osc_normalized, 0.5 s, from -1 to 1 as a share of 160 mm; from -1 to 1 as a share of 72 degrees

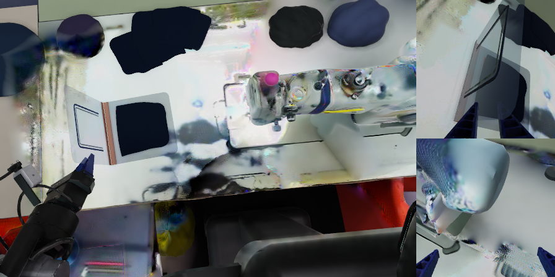R 246 -512 204, 72 40 -57, 47 -88 -1, 103. L 252 467 139, 79 -13 -60, 26 -81 52, 23. Camera 172 181 852, 14 -1 -99, -10 -100 -1

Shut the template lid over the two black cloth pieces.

[0.000, 0.000, 0.000, 0.000, 0.000, 0.000, -1.00, -0.001, -0.298, -0.208, 0.202, 0.000, -0.026, -0.47]
